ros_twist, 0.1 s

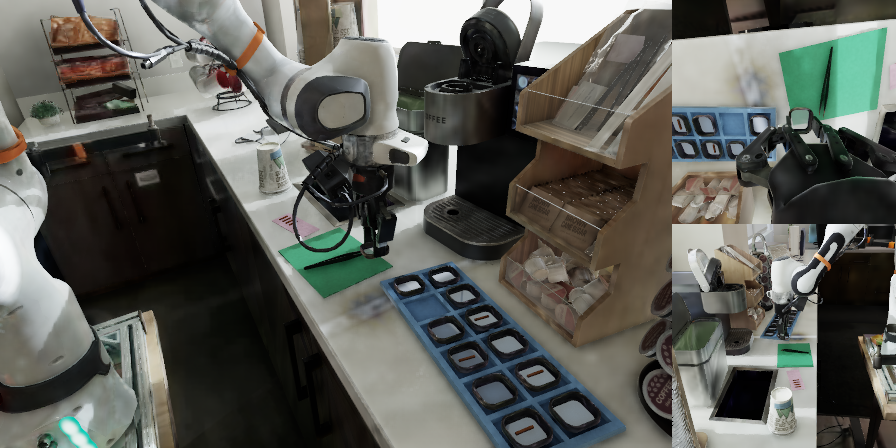R 508 21 55, 0 0 -100, 14 99 0, 41. Camera 193 -551 468, 34 80 -49, 89 -44 -9

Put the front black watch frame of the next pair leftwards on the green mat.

twist: {linear: {x: -0.012, y: 0.145, z: 0.000}, angular: {x: 0.00, y: 0.00, z: 0.00}}
gripper: {position: 0.001}
